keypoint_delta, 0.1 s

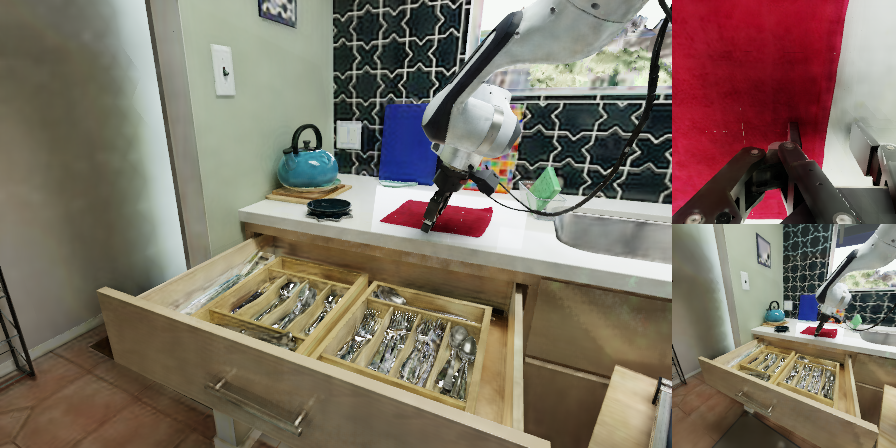R 235 297 840, -28 95 16, -49 0 -87, 43. Camera 310, 0 33 94, 100 0 0

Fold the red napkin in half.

R500497500481501465520501534
